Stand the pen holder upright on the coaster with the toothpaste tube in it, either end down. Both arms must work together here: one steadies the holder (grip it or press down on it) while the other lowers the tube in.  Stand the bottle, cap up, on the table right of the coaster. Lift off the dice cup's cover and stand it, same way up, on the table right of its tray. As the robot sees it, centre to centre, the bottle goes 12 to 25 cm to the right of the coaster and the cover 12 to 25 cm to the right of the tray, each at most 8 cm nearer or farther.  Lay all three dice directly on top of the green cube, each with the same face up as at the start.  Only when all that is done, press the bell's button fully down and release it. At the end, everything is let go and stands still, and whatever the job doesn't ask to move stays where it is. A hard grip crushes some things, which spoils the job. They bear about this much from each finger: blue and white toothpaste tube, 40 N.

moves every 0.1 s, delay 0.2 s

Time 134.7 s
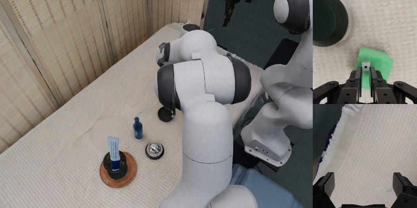C556 R585684496499600500476499403072e601585383 L534732435500600500428500431009e525608334

hold
hold
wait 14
L501499500500501500514
L501499500500501500514
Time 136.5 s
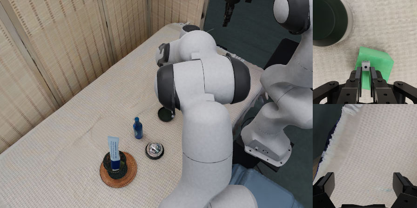C556 R585684496499600500476499403072e601585383 L533732435500600500428500431009e525608335

L501499500500500500514
L501499500500500500505
hold
hold
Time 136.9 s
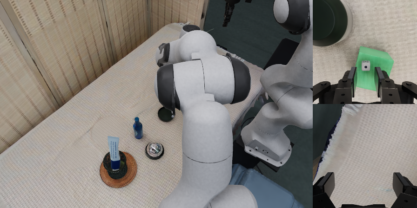C556 R585684496499600500476499403072e601585383 L533732436500600500428500431023e525608334

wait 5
L500494498
L499488498
L496478493500497500528
L492471487499494500528
L481478467499483500524
L472489448498473499516
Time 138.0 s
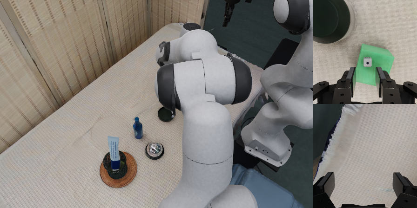C556 R585684496499600500476499403072e601585383 L533728436499600501428500431034e525605332

L466506434498467499507
L463519429499465498500
L465530433501466498500
L469536438501467498500
